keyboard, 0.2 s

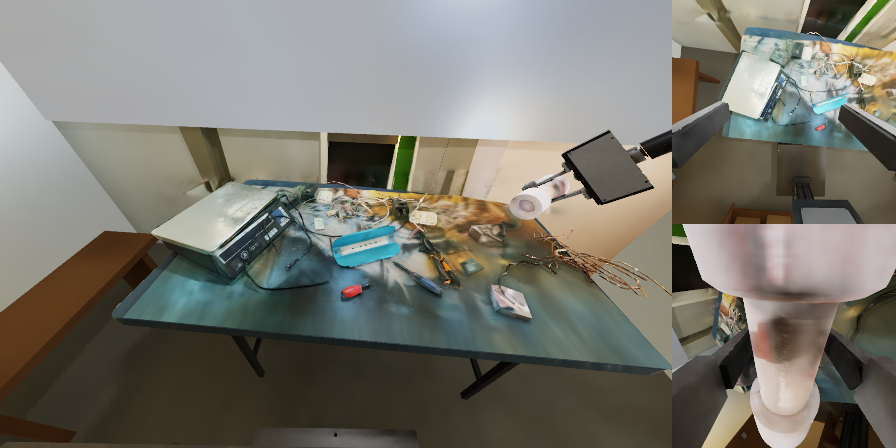R 582 348 540, -49 80 34, 49 57 -66, 47. L -201 -62 479, 0 93 38, 100 0 -1, 82. Base. Head 0 42. Camera 582, 0 65 76, 100 0 0

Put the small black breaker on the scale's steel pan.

R> x44 B 10 1 0.2
